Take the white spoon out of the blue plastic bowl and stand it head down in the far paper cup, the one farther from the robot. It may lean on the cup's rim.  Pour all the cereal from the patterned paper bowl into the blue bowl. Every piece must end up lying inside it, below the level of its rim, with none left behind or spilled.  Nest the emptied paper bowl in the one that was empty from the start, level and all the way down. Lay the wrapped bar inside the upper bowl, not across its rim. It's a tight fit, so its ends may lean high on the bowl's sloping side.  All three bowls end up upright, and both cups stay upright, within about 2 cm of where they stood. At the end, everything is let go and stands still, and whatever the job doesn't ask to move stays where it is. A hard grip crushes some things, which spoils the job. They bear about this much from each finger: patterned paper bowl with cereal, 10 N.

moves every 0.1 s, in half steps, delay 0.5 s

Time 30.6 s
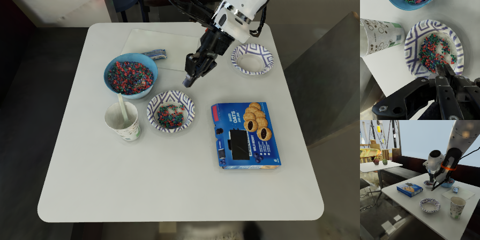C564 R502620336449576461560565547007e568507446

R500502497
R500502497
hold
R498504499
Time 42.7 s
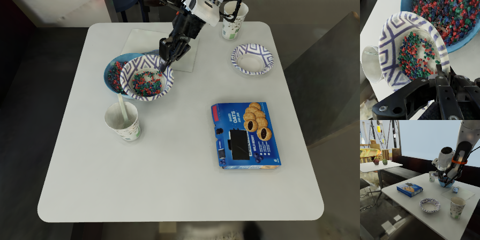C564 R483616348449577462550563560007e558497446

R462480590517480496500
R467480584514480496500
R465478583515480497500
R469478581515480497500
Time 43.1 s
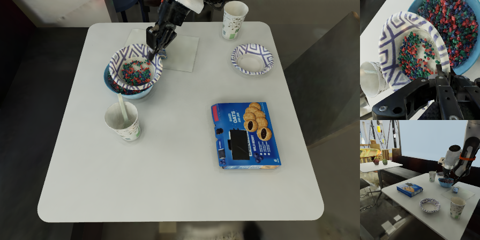C564 R474614357450579463544559568007e551492448

R475480575515482497500
R486482561511484496500
R491482552518486500500
R496482546526486503500
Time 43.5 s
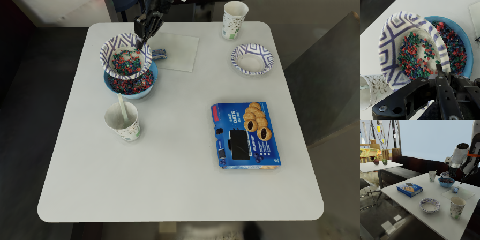C564 R465612367452581465538554575007e544486450

R497484542529488506500
R506482528536492509500
R511478512544494513500
R518478500543496514500
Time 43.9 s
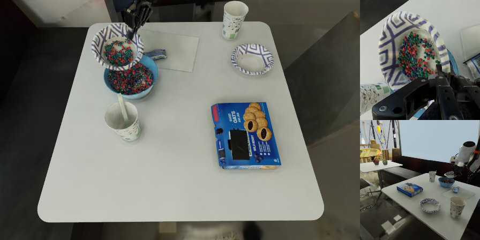C564 R458611375453582468531550581007e538482452

R522478492538496513500
R521482494537496512500
R513488500529498509500
R507492504519498505500
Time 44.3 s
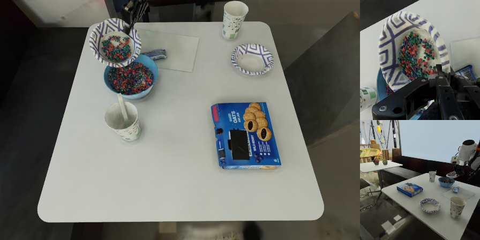C564 R456610380451584477526539588007e537479455

R504496508512498502500
R503500513509498502500
R504502514507500501500
R504500514507500501500
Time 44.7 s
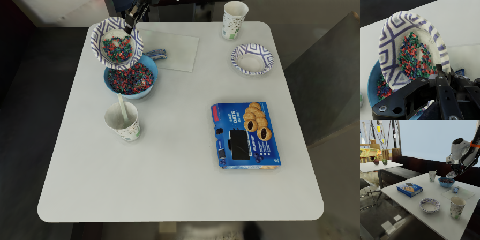C564 R458607377445583493523524595007e540479456

R504500511
R505500507
R505498504
R504498501
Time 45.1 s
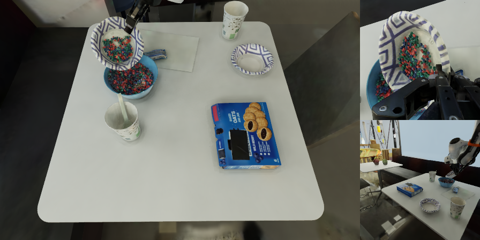C564 R458606377444582494522522595007e540479456

hold
hold
hold
hold
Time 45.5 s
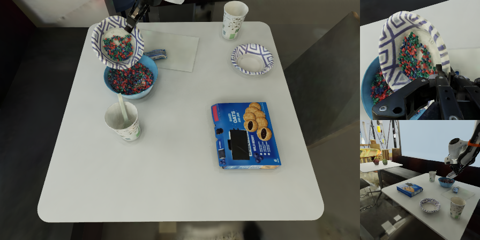C564 R458607378443582496522519596007e540479456

R506496489513500503500
R513492477526502509500
R521492463535502514500
R522494451537502515500
R515502447537502518500
R506508448537500518500
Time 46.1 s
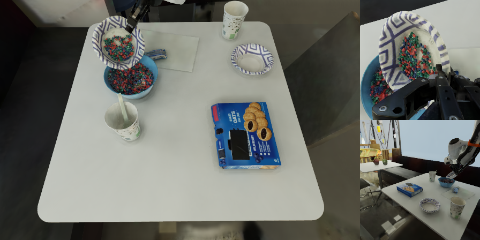C564 R458606378443582498522518596007e541480455

R497512456536500519500
R492514465534500518500
R488512477532500518500
R486512486530502517500
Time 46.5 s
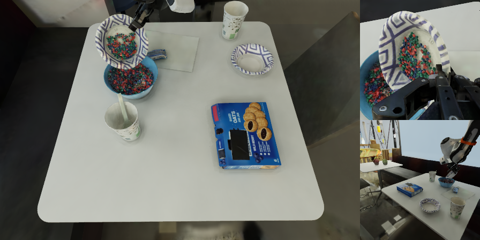C564 R463602375438577513522501598007e543482453

R486510489530502514500
R486508491530500514500
R488508490528500513500
R488508493527500514500
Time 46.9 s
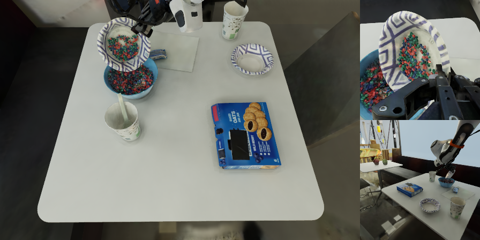C564 R465601371432569525522487597007e546489448

R489510491529500516500
R486510491530500517500
R486512489530498517500
R485512487530498517500
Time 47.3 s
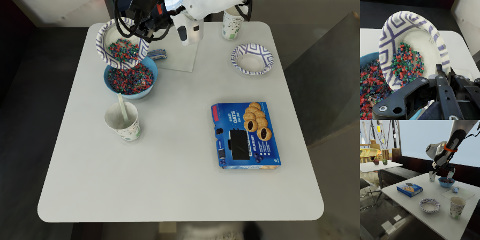C564 R464599371428560535524474594007e548496443

R483512489530498517500
R483512489530498517500
R488512480533496520500
R492512472535496521500
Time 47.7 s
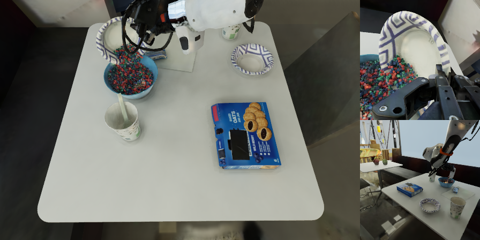C564 R464598372425548544527461588007e550503439

R492516472526496516500
R493520471523496513500
R493520471518498512500
R494516469518498512500
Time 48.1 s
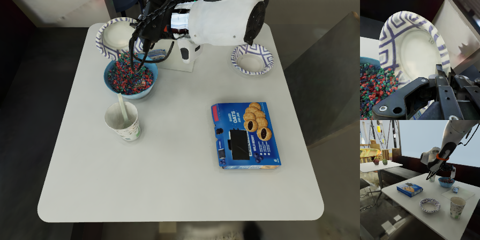C564 R464597373422536551530450581007e551512436

R495516468520498511500
R494518469520498511500
R492522475514498509500
R488522480508496506500
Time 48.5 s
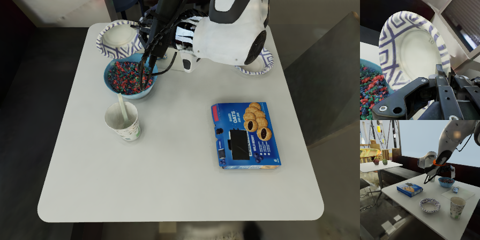C564 R465597371420526554532443576007e551520433

R487522484503496505500
R489518488
R489516491
R491516492
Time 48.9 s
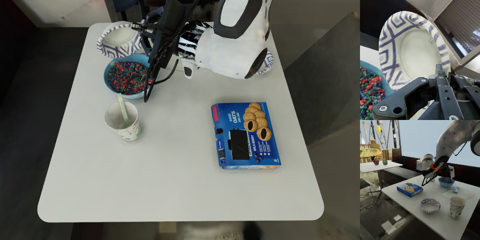C564 R466596368419518556535438570007e549527431

R491516495
R493512496
R497508497
hold
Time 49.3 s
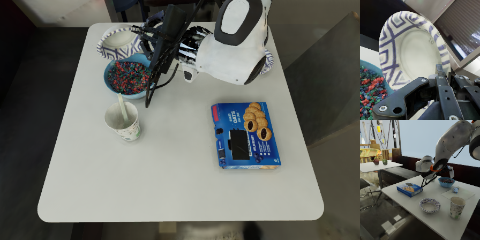C564 R466597367418516556535437570007e548531431

hold
R503496500
R502496501
hold
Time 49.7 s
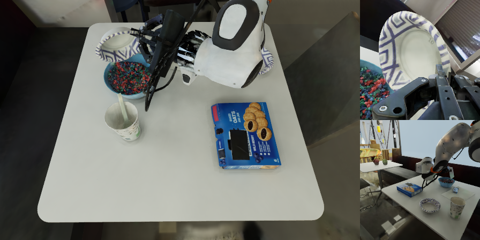C564 R464599366418514555535437569007e547533430

R500498503
R500498503
hold
hold
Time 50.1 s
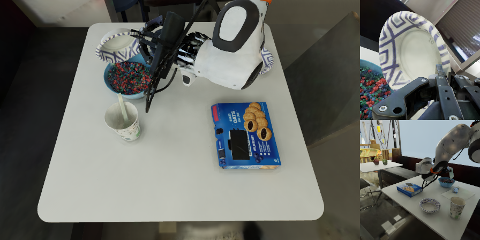C564 R464599366417514555535437569007e547534430

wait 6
R500500503
R499500504
R499502504
hold
hold
hold
hold
hold
R530492504488502495500
R558482511476504491500
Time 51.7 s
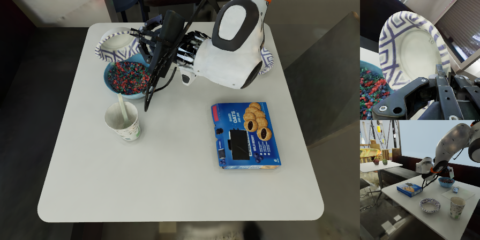C564 R464599366418514555536437569007e547533430

R568478515473506488500
R584476520466508485500
R588478526463510482500
R575484525464508484500
R577488530463510482500
R578494531461510481500
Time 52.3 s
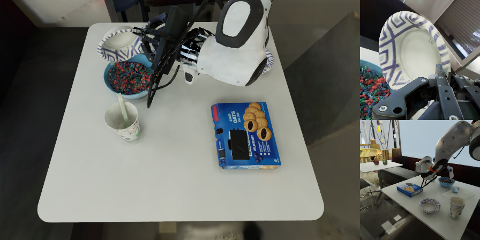C564 R468597367418517555536441572007e549530431

R570498529464510484500
R575502528463510482500
R581508528460510483500
R568510525464508484500
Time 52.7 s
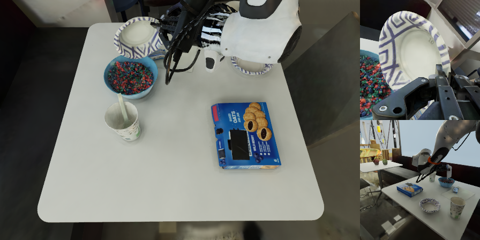C564 R481593368421530553536452580007e554517436

R572516526464510484500
R575522525462510484500
R567522522464510484500
R570526522464510484500
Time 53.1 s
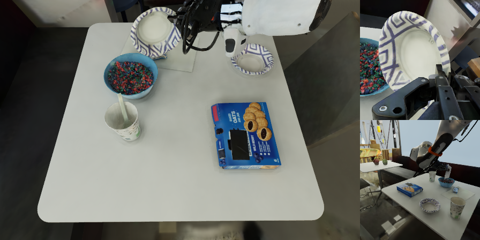C564 R494592372426546549536466587007e558503443

R576528521462512484500
R567526519464512484500
R570526519463512485500
R573526519462512484500
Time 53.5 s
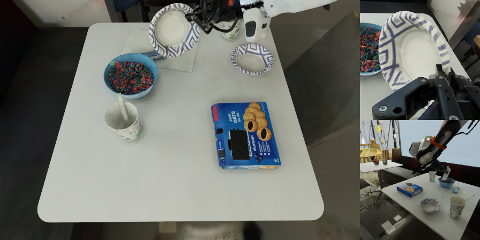C564 R505593375430557543537477590007e559495449

R565524515464512484500
R570524516463512482500
R573524516460512483500
R564522514464512484500
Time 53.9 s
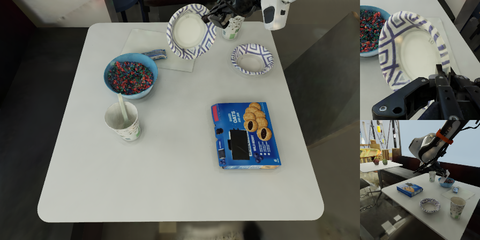C564 R518598378435569533539492592007e560487456

R568522515464512484500
R569522513462512484500
R560518508465512486500
R562518510465512486500
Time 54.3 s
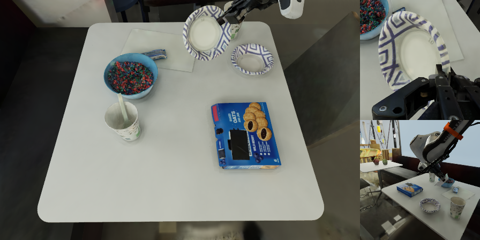C564 R529602380440577524542505591007e560481462

R565518507462510487500
R556516502465510489500
R559516504463510488500
R561516501463510488500
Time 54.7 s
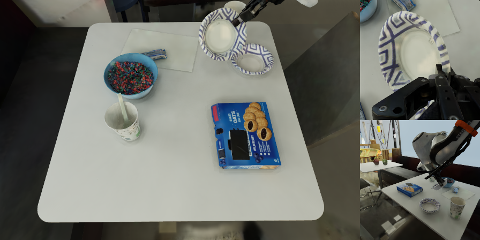C564 R541606384447584512547517587007e559477468

R554514498465510489500
R555514496465510489500
R552514494465510489500
R549512491465510489500
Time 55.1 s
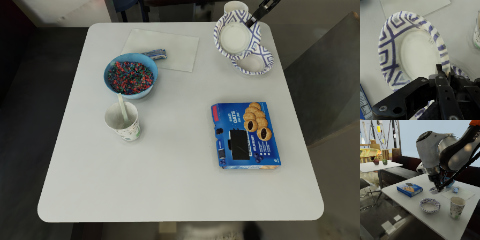C564 R554611387453588499552529581007e560474473

R527506486474508494500
R518504481478508495500
R513504475480508496500
R511504470480506496500
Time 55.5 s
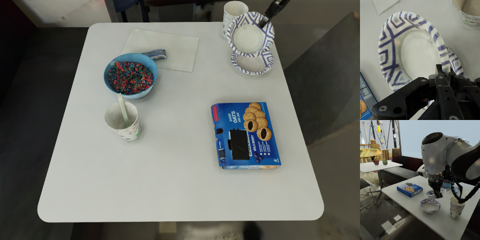C564 R566614391458590486557538573007e561473477

R508504468480506499500
R504506467483504502500
R502506466486504501500
R502504463486504501500
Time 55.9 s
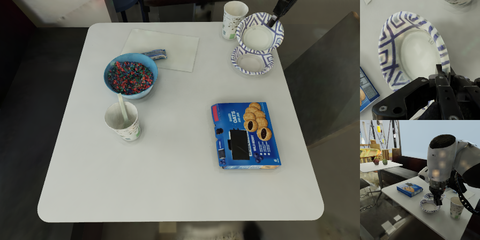C564 R574617394462590476561543566007e564472480

R501504462486504501500
R499504460485504503500
R495502459487502503500
R490500458489502504500
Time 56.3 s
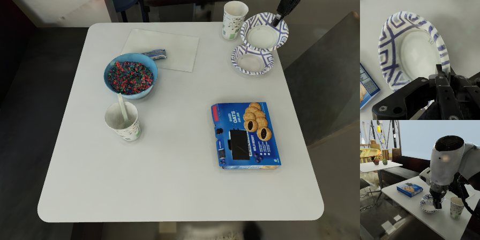C564 R578617396464589471564545562007e565473482

R486498457492502504500
R483496458492502504500
R483496458492502504500
R485496459493500505500
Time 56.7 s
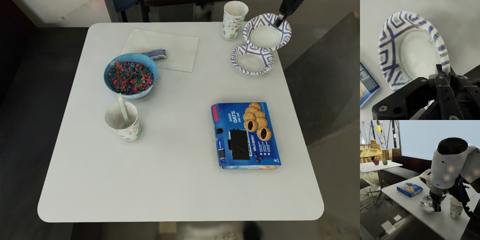C564 R581618396465588469565547559007e567473483

R489498463493500505500
R496498471495500503500
R501500480
R503500490
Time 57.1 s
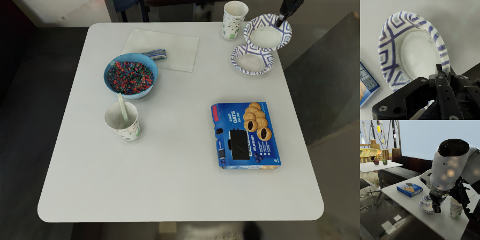C564 R581619396465588468566547558007e569474483

hold
hold
hold
R499498504
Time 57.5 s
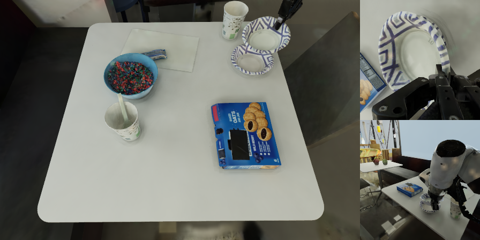C564 R579618391464587465565550557007e570475483

R497498503
R499498504
R499498504
R499498504
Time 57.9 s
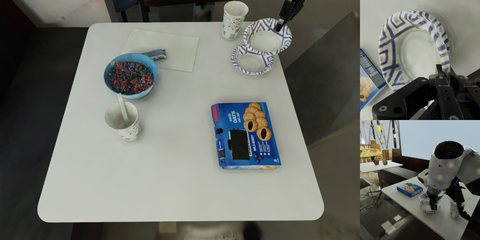C564 R580619391464586464565551557007e571476483

R499498504
R499498504
R499498504
R499498504
R499498504
R499498504
R499498504
R499500504
R497500503
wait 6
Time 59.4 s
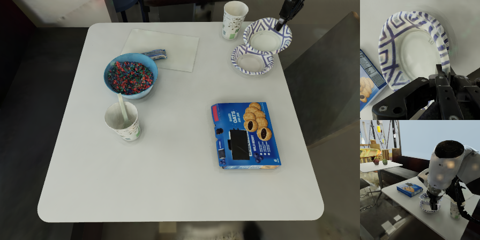C564 R580618391464586465565550556007e571476483

R488518490
R475534480500498503500
R465552471
R464566462
R474570466
R484566469499496504500
R497560472499494504500
R504556473497494503500
R508544475
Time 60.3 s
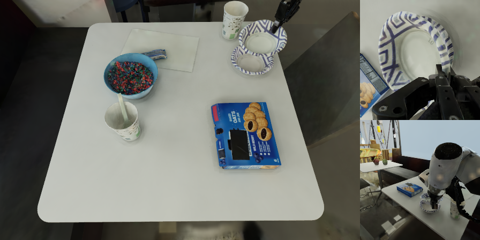C564 R576621390463587466566550556007e571477481

R508532478
R508522478
R509518479
R507514479497498500513
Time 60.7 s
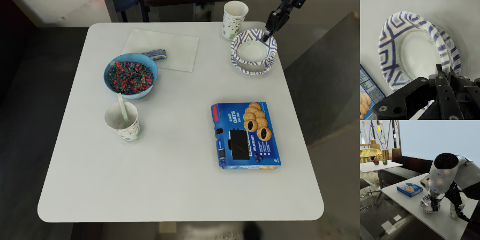C564 R571628388463587467566550556007e575482476

R504512480497498500513
R501510480497498500510
R498508483
R506504489
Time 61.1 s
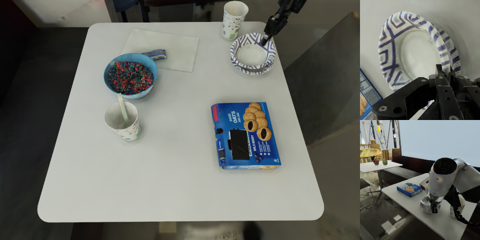C564 R571631387462586466565551557007e577484475

R514500499
R522496505
R528492510
R530494517500502500500
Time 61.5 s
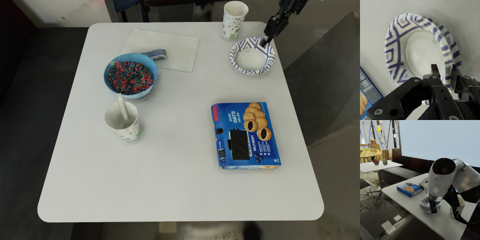C564 R571631386462586466565551557020e578485475

R529494519501506498500
R520494517503506500500
R514500511502506501500
R508506506
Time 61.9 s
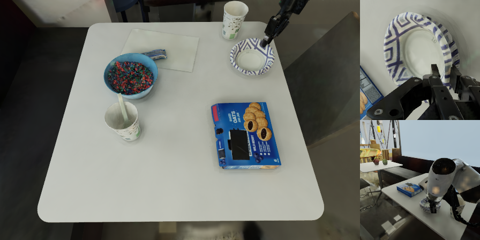C564 R572631386463586465565551557020e578485475

R503510505
R502514501
R500518500
R498522499
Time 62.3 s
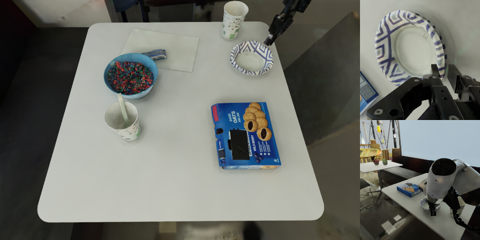C564 R576631389464587466566549557020e578485476

R497520497
R498518496
R501514493
R502512491
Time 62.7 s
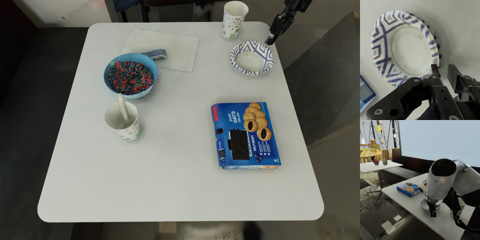C564 R577632390464587467566549557020e578485476

R502510491
R502510491
R501508493
R499506494
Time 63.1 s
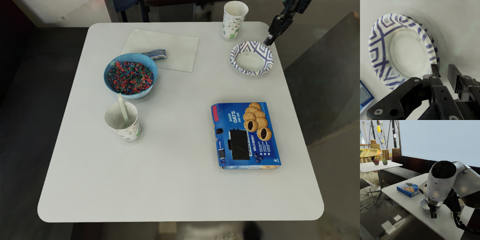C564 R577633390463587468566549557020e579485476

R500504497
hold
hold
hold
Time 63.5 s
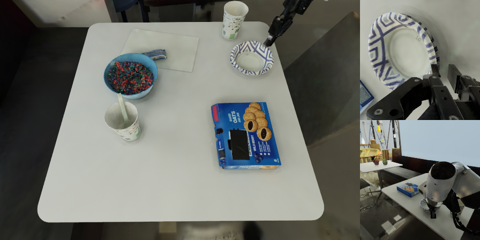C564 R577634390463587467566549556020e579486476

R499496502
R499496502
R499496502
R499496502
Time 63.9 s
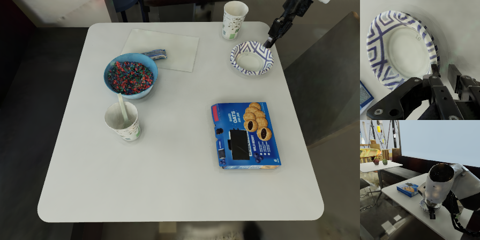C564 R577635389462587467566550556020e581488475

R499496502
R499496502
R499496502
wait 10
R497504503
R497508503
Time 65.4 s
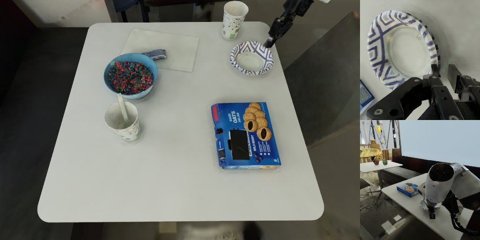C564 R577635390462587467566550556020e580487475

R497508503
R500506503
R502506501
R502506501
R502506501
R502506501
R502506501
R501506498
R501504498
R500504497
R500504497
R500504497
R501502496
R503502497
R503500497
R503500497
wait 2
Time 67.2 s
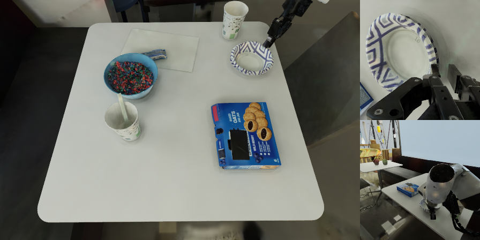C564 R577635390462587467566550556020e580487475

hold
R493460499498506499536
R485422503498512496536
R458420504495528493533
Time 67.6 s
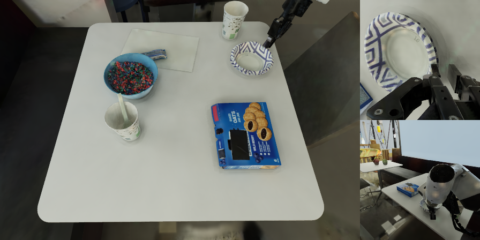C564 R577636390462587467566550556020e580488475

R433428515493540489524
R414450525493548486515
R404468532493552486506
R405478530493554486500
R407482527494552485500
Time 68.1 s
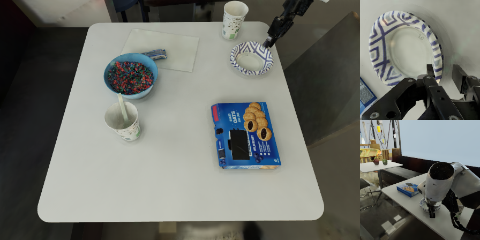C564 R576633388463587467568550553036e579486475

R411484523493552484500
R413484521491552482500
R414484520490552481500
R415484521490552481500
